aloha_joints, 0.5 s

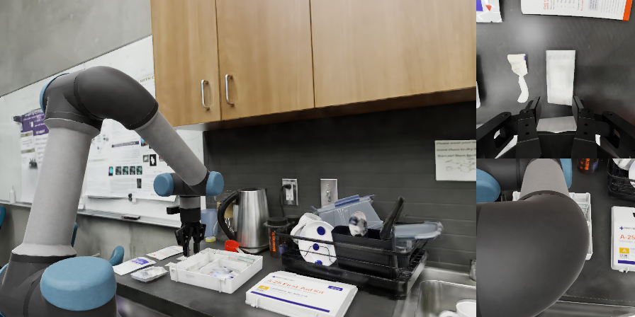R joints -170 -74 112 -126 -90 -80, 486 225 44, -3 0 -100, 100 0 -3, 40. Camera -244 -557 379, 80 60 -1, 60 -80 -5
[-2.964, -1.294, 1.952, -2.196, -1.564, -1.393, 0.47]

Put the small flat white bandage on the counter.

[-2.964, -1.412, 1.830, -1.960, -1.564, -1.394, 0.47]
